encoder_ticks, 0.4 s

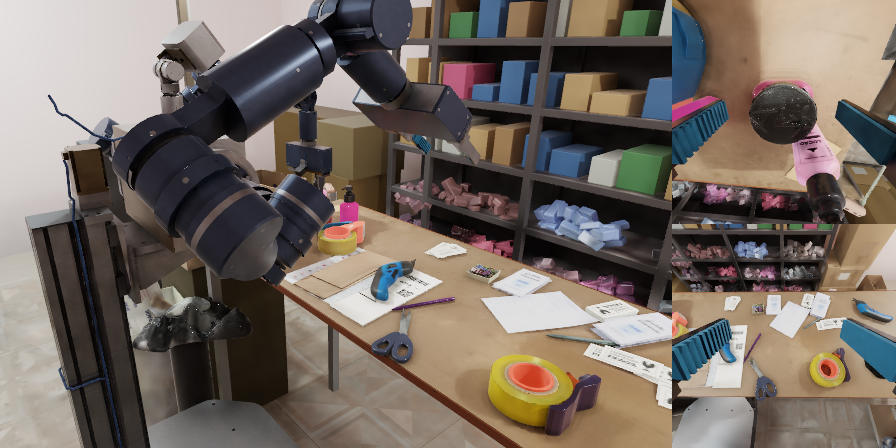R joints 131 51 83 104 -41 63 3, 262 -494 415, 79 1 -61, 1 -100 0, 92. L joints -51 113 112 -67 -32 -82 -2, 500 234 121, -1 0 -100, -19 98 0, 92. Camera -358 -980 579, 58 73 -35, 78 -62 0
3537,2626,2988,3234,1585,2764,2082,92,1470,3338,3326,1290,1685,1119,2028,92

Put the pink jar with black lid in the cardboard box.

3537,2626,2988,3234,1585,2764,2082,92,1494,3341,3326,1276,1676,1158,2036,92
